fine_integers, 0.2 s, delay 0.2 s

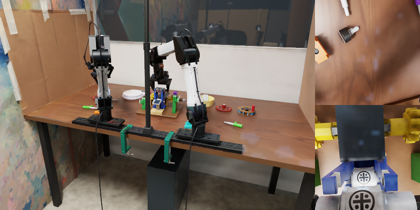R 296 41 151, 32 1 -95, 3 -100 0, 84. L 195 374 205, 20 12 -97, 98 -10 19, 94. Camera -982 -405 575, 88 32 -36, 34 -94 0
29589,4050,15063,-30943,-500,-5064,8389,19478,37380,20542,22691,20723,3663,9364

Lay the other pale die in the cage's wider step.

29585,4045,13507,-30957,-501,-4937,4400,19484,37378,20541,22689,20722,3665,9380
